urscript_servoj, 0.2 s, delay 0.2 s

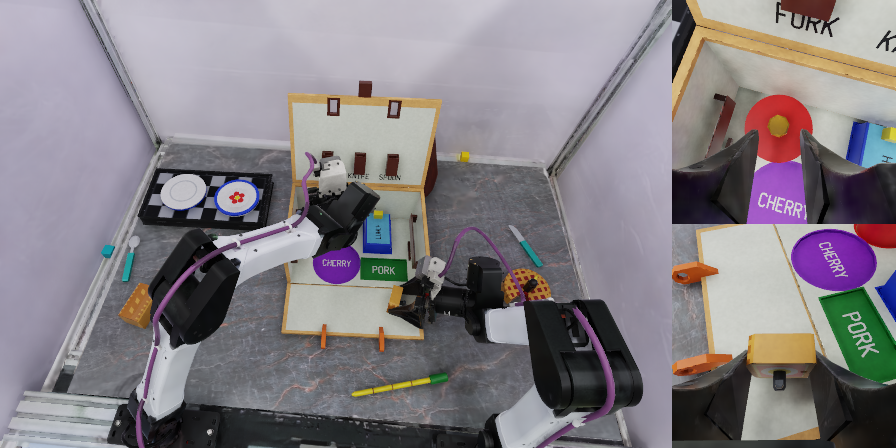R joints 6 98 28 30 -66 -37, 284 -125 57, 21 94 -26, 98 -22 -1, 49. L joints -42 121 92 -18 -48 -40, 462 43 119, 83 26 -50, 31 -95 1, 35. Camera -83 -12 884, 55 3 -83, 8 -100 2
servoj([0.1032, 1.7160, 0.4855, 0.5240, -1.1484, -0.6442]) # right
rq_move(112) # right
servoj([-0.7290, 2.1196, 1.6083, -0.3210, -0.8439, -0.6989]) # left
rq_move(152) # left

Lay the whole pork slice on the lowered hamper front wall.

servoj([0.1025, 1.7799, 0.4709, 0.6159, -1.1445, -0.6510]) # right
rq_move(237) # right
rq_move(151) # left
